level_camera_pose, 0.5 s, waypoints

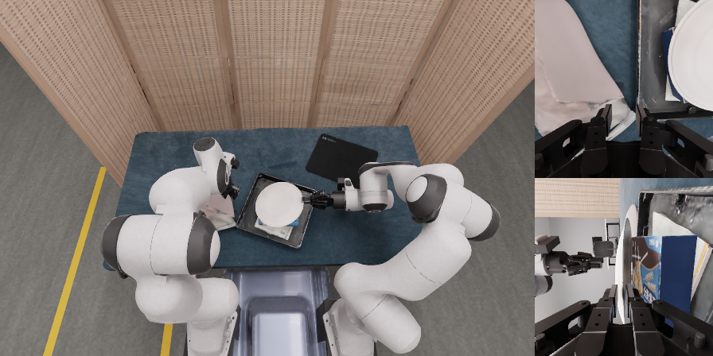R 145 1126 551, -99 15 6, 15 99 -4, 11. L -168 1086 554, 11 99 -5, 93 -12 -35, 29. Camera 1239, -1 86 51, 100 1 0
R536781388401515506515599496011 L458772389511599495593488465029

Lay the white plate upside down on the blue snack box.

R537791389406535503535594499024
